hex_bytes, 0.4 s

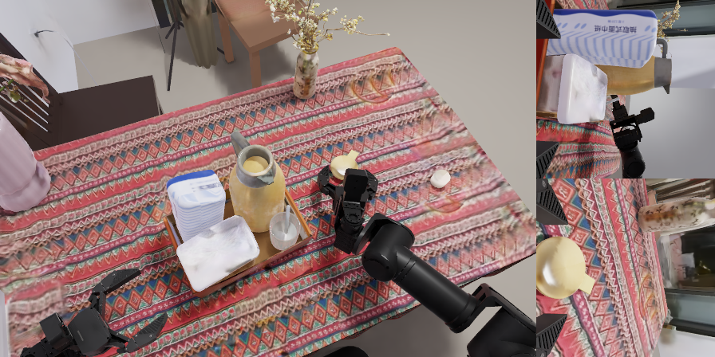R 219 896 471, 10 47 88, 99 0 -12, 100. L -230 787 129, 77 18 62, 63 -1 -78, 107. Camera 925, 0 90 44, 100 0 0

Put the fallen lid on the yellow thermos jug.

8097FF8E980080080012F800800800800800800000
